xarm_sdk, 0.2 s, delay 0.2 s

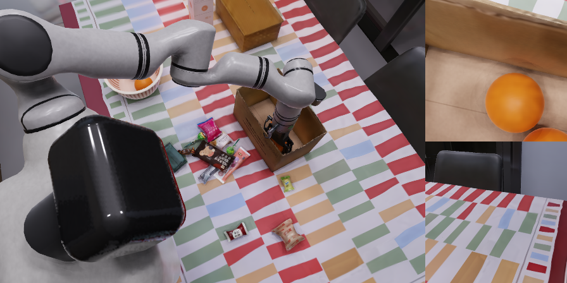R 335 -401 150, 74 35 -57, 41 -91 -2, 62. L 430 134 46, 8 -3 -100, 34 -94 5, 59. Camera 130 -93 829, 15 36 -92, 92 -38 0
right.set_servo_cartesian([335.3, -400.5, 150.4, -177.5, -55.0, 22.3])
right.set_gripper_position(850)
left.set_servo_cartesian([430.3, 134.2, 45.7, 177.1, -3.7, 19.9])
left.set_gripper_position(812)

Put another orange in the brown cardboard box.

left.set_servo_cartesian([430.6, 135.1, 45.8, 177.4, -4.4, 19.9])
left.set_gripper_position(850)
